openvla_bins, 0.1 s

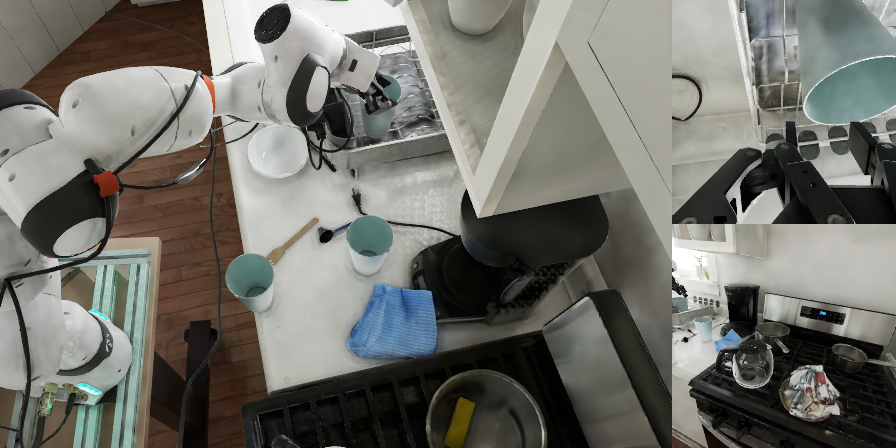R 101 -256 1161, 57 13 81, -24 -92 31, 44. Camera 1136, 0 -45 -89

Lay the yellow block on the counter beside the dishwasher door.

127 131 122 128 126 126 157
